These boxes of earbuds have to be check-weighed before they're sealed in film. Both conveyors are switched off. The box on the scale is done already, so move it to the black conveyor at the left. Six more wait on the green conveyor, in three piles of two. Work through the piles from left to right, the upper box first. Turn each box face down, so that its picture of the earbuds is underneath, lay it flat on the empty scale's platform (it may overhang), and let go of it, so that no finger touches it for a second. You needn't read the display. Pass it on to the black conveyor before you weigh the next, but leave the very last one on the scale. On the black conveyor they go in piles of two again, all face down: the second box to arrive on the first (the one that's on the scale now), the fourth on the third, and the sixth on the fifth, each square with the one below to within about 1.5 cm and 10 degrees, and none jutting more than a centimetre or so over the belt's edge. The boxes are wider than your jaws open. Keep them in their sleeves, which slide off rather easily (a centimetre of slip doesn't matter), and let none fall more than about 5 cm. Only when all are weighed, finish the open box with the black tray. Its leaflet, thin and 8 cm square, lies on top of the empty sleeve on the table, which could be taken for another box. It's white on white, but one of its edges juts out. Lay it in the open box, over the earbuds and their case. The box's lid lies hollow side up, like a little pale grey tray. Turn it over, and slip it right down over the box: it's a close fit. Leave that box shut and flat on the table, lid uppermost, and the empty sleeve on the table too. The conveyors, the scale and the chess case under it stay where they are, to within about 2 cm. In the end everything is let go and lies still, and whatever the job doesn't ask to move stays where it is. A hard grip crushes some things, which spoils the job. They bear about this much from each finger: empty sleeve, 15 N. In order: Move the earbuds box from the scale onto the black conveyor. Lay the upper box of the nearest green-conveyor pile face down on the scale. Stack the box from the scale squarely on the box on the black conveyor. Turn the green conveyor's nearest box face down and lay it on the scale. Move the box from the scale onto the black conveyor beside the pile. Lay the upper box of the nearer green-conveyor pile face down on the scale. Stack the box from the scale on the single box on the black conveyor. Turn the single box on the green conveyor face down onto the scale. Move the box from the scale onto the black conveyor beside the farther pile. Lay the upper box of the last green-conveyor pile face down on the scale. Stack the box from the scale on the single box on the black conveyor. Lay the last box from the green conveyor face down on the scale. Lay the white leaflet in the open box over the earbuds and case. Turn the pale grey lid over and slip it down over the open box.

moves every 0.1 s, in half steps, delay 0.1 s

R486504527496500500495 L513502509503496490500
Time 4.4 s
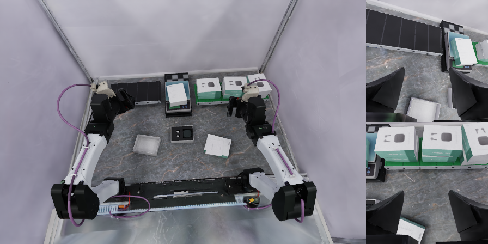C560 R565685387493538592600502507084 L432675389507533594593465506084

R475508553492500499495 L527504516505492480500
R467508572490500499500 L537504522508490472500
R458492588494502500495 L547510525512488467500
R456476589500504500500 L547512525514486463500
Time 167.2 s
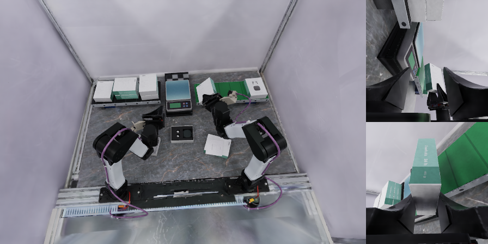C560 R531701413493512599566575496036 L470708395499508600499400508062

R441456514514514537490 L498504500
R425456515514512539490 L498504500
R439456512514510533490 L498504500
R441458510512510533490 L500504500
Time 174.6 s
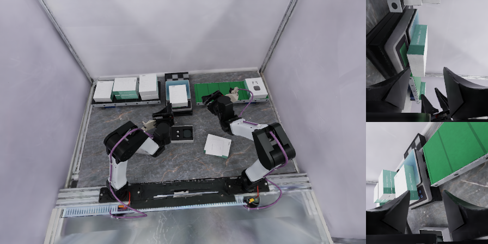C560 R536703410483535592567573485061 L486705399489505599495400504062

R563464510492482463500 L562526502494470506500
R562468510492482463500 L560526506494470506500
R563464510492482463500 L566526504494470508500
R566462508492482463500 L566530502494470508500
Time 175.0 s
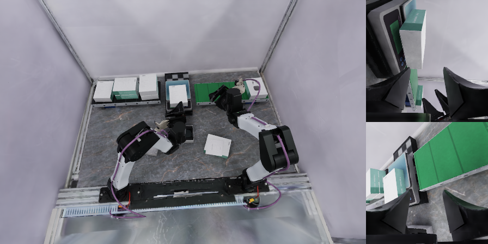C560 R544701412482542589578562486061 L497705400480504598493400503062

R568462506492482463500 L568532502493470510500
R578458509493480459500 L544536505493478512500
R585458511491478455500 L518538507491484511500
R568464508492482463500 L494538508491490513500
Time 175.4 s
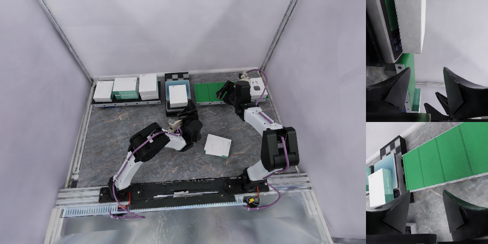C560 R555698414484548586588547490061 L509705401470504595492400501062

R569476514490480461500 L493534512493492512500
R569496518485480459500 L497530516493496510500
R561502518486484467500 L497530514496496508500
R568502528490488473500 L495528516494496508500
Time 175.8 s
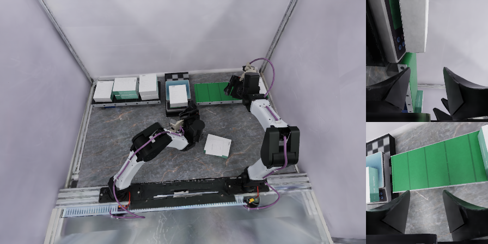C560 R565694417486554583595530497061 L510707403468504595493400502062

R566504532493490480500 L495528516496498508500
R575504549495490482500 L497528516496498508500
R561500542497494486500 L497528514496498508500
R559500542497492486500 L497526510496500508500
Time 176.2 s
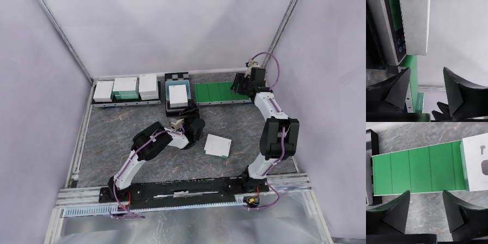C560 R577697424489559580598519499061 L510708405466504594494400502062

R559498544499492486500 L498520506496500508500
R569498556499492486500 L496518504496500508500
R563500546499494488500 L496518502496500508500
R563504544497494488500 L496518504496500508500
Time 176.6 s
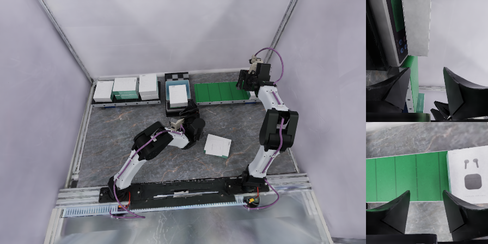C560 R585700432491561578599513502061 L510708405466504594494400502062

R561504544497492488500 L496518502496500508500
R569500554499492486500 L498516502496500508500
R561500544499494488500 L500512500496500506500
R556504536497496490500 L502508498
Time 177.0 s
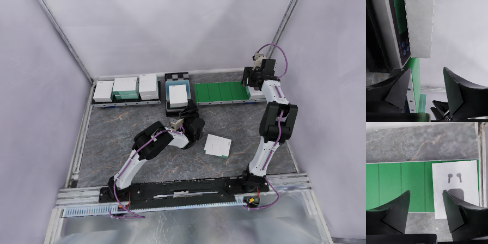C560 R592702438492563578600507505061 L509710406466505594495400503062

R546500529497496492500 L502504498
R542494531498496494500
R541494525498496494500
R535496518
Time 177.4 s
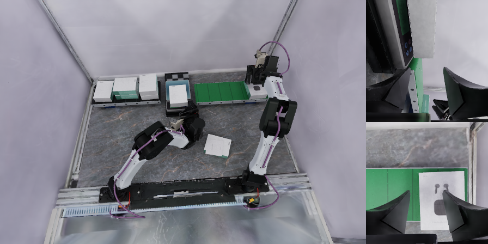C560 R599704444493564576600502507061 L509711406466506594498400505062

R529494514498498496500 L502496500
R525492512 L502496500
R525492512 L500496500
R525490512500500498500 L500496500
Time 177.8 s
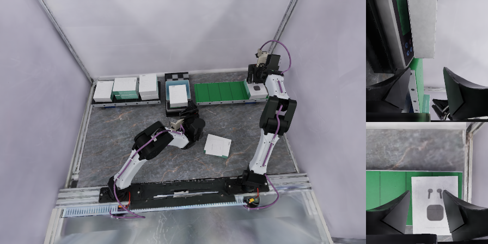C560 R601705446493565576600501509061 L509711406466506594498400505062

R527490512 L500496500
R523490509 L500496500
R520490505 L500496500
R516488501 L500496500
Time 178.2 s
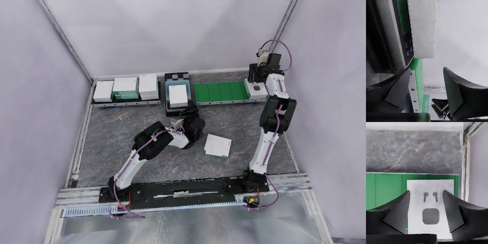C560 R604706448494565576600499509061 L509711406466506594498400505062

R512486501
R512486501
R512484501
R512486501
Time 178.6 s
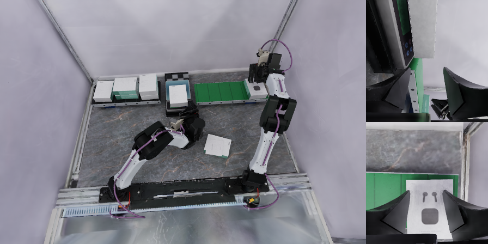C560 R604705448493565576600500509061 L509711406466506594497400505062

R508494501
hold
R498504500
R498504500
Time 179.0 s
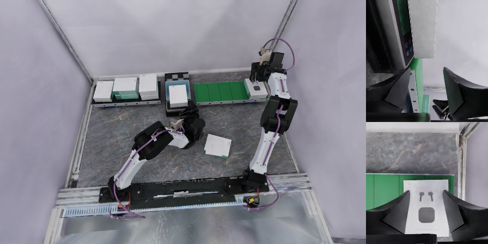C560 R606704448494565576600500508061 L509711406466506594497400505062

hold
hold
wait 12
R496504530 L494498506
R492510560 L485496513500496500500
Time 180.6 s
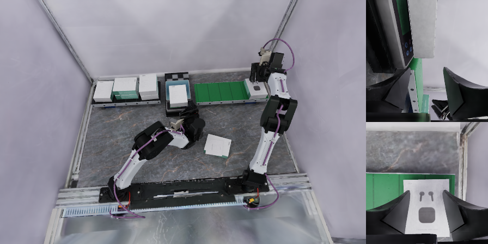C560 R606704448494565576600500508061 L509711406466506594497400505062

R492512558 L487496511
R491536554 L479498517
R481554547490502501500 L477498519500494500500
R484560535492502499500 L473498520500492500500
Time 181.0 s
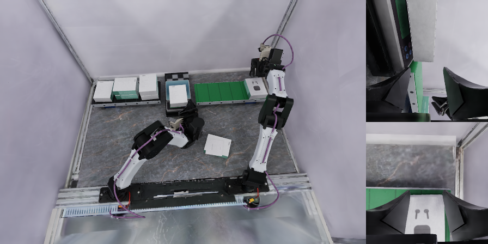C560 R607705459494562578600499509061 L507711407465506593497400505062

R487574511490504501500 L471496522500492500500
R494562470488506501500 L471496520500492500500
R503538454494508502500 L471498520500492500500
R508508442500510500500 L471498520500492500500
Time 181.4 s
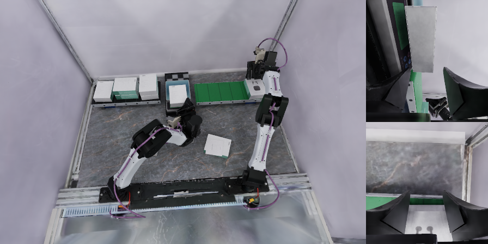C560 R605714461493563577600500510061 L503711410461506592497400505062

R511506425494510500500 L469498520500492500500
R507500422492510499500 L469498520500492500500
R511494425490508499500 L469498518500492500500
R515488427490508501500 L479498513500494500500
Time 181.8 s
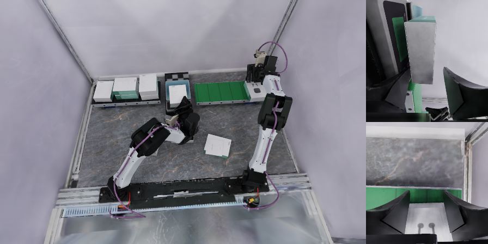C560 R604713455493562579600499510061 L499711413458506591496400504062

R516482431490508501500 L488498507
R516484441490508501500 L494498504
R513478451490508499500 L496498502
R510476461492506499500 L496498502
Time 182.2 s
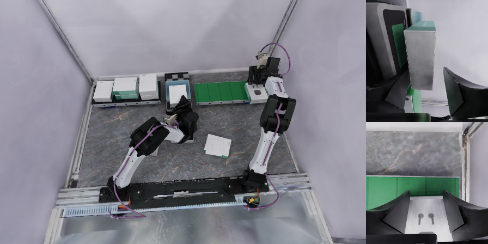C560 R605710449494563578600499508061 L498711414457506590496400504062

R508472464492506499500 L496498502
R508468466494506500500 L496498504
R508464468494506500500 L498498502
R510460471496506500500
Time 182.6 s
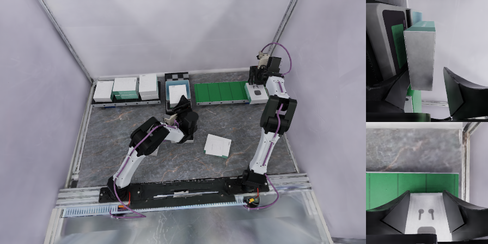C560 R605709447494564576600500508061 L497711414457505590496400504062

R510456475
R509454477
R511456479
R511456483
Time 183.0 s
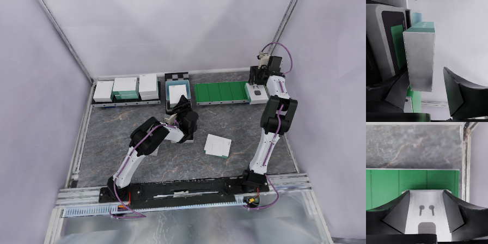C560 R605708445494566575600501508061 L497711414457505590496400504062

R511456487504504496500
R513456489504504496500
R513456489506504496500
R513456491506506496500
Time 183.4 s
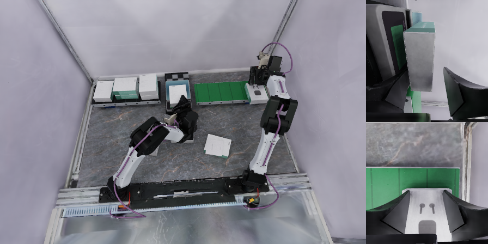C560 R605708444494567574600501507061 L497711414457506590496400504062

R510458493506504496500
R506474494
R502496496
R500514498
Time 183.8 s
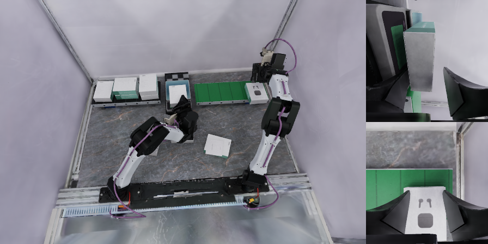C560 R606700444496564577600499506061 L497711414457506590496400504062

R500518498
R500516500
R500516500
R500516500
R500514500
R500514500
R500514500
R500514500
R500514500
R500514500
R500512500
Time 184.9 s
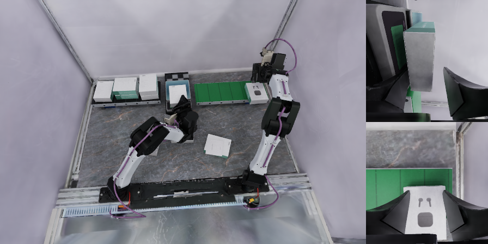C560 R606701443496564576600499506061 L497711414456506590496400504062

R500508500
hold
hold
hold
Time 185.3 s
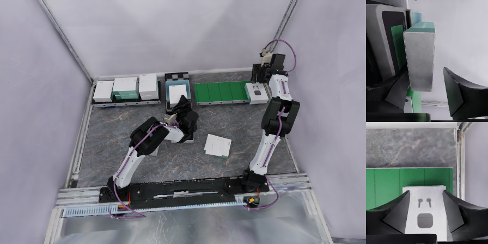C560 R606702443496565576600499506061 L497711414456506590496400504062

R500486494505494486500 L500506502500500500460
R501472488512488473500 L500510502500500502460
R502458476516482461500 L500508502500500500460
R500426470525478451500 L502508502502500500465
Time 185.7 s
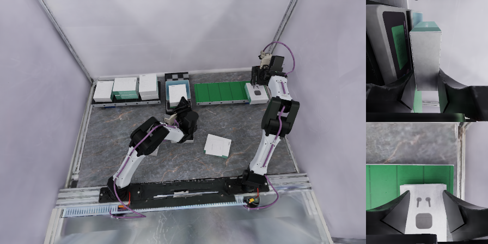C560 R606707441497567574600496508062 L497711414456506590497400505036

R504400472535476446500 L502508500502500500465
R502406468538474444500 L502506500502500500465
R500422468538472442506 L502506500
R496436464536472442506 L500506502
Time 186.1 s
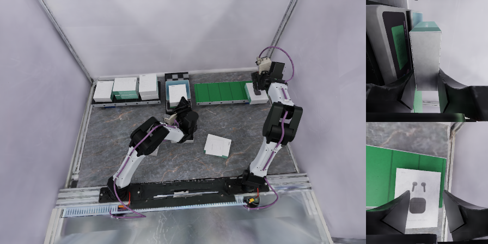C560 R608703433502561579595475516062 L497711414456506590497400505036

R494440462536472442506 L500486502
R495436460538472442500 L500468500
R494432468537474446500 L500440500
R496432476537476450500 L500410498
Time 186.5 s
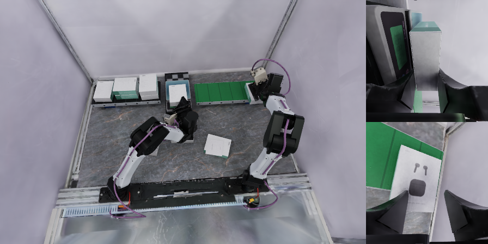C560 R607703422505553585583450526068 L497711414456506590498400505036

R497434482535478454500 L498380498500502496490
R499442492528484466500 L500388500502502494490
R497448490526484468505 L498384502502502494490
R495450488528482466505 L498396502502502494490
